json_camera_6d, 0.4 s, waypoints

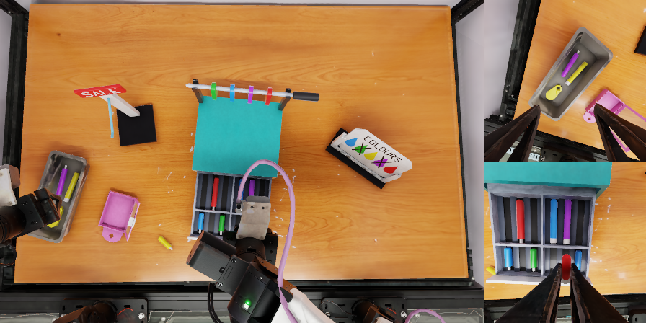R 16 143 641, 2 -23 97, 100 8 -1, 10. L -425 98 628, -9 -10 99, 93 -38 5, 74. Camera 755, 2 -8 -100
{"right": {"position": [0.016, 0.143, 0.641], "rotation": [0.080, -0.970, -0.228, 0.996, 0.084, -0.005], "gripper": 0.010}, "left": {"position": [-0.425, 0.098, 0.628], "rotation": [-0.368, -0.921, -0.128, 0.925, -0.376, 0.048], "gripper": 0.074}}

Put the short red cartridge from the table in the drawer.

{"right": {"position": [0.015, 0.149, 0.669], "rotation": [0.082, -0.971, -0.225, 0.996, 0.085, -0.003], "gripper": 0.007}, "left": {"position": [-0.433, 0.060, 0.657], "rotation": [-0.019, -1.000, 0.021, 0.999, -0.018, 0.046], "gripper": 0.020}}
